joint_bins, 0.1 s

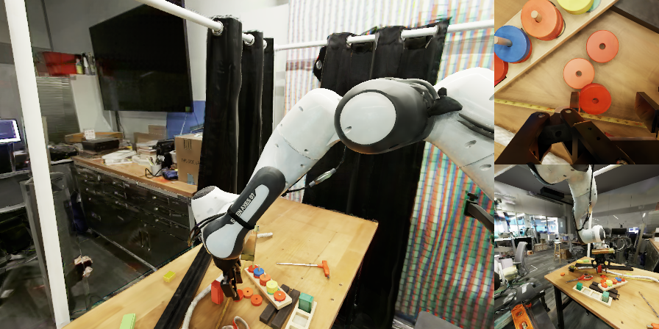R joints 6 46 5 -98 -21 132 -15, 616 72 46, -13 -24 -96, -65 76 -10, 55. Camera 136 468 606, 71 -65 -25, -68 -74 -1

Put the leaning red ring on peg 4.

128 128 128 128 128 128 128 173
